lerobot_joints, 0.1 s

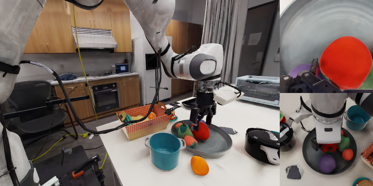R joints -7 31 -6 -106 4 136 -95, 619 -142 74, -3 -2 -100, -99 16 2, 88. Camera 127 -328 374, 60 76 -27, 77 -63 -5
{"j1.pos": -7.1, "j2.pos": 31.2, "j3.pos": -6.0, "j4.pos": -106.4, "j5.pos": 3.6, "j6.pos": 136.3, "j7.pos": -95.4, "grip.pos": 99}

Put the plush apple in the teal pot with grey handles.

{"j1.pos": -8.0, "j2.pos": 31.8, "j3.pos": -4.9, "j4.pos": -108.0, "j5.pos": 5.4, "j6.pos": 139.8, "j7.pos": -96.7, "grip.pos": 100}
